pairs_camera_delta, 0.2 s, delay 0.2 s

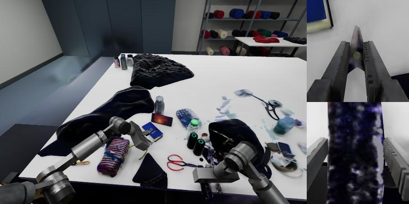R 256 396 659, 0 65 76, 100 0 -1, 44. L -20 250 816, 50 52 69, 44 54 -72, 11. Base. Camera 763, 0 -79 -61

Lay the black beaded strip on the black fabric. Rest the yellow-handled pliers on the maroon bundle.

R: position x=-14 y=-15 z=-4 rotation rx=+0.5 ry=-0.1 rz=+0.4 grip=-15 | L: position x=+1 y=-21 z=-12 rotation rx=+0.6 ry=+0.2 rz=+0.0 grip=-11 | base forward=+0 left=+0 turn_left=+0.1
